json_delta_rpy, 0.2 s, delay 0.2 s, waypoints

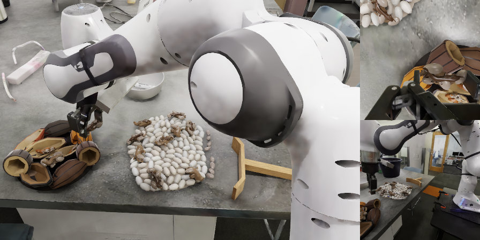R 532 434 129, 7 11 -99, -91 41 -2, 65. Camera -124 199 717, 76 -1 -65, 0 -100 1

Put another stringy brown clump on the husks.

{"arm": {"position": {"x": 32.9, "y": 135.4, "z": -11.0}, "rotation": {"roll": 1.2, "pitch": -2.3, "yaw": -4.0}}}
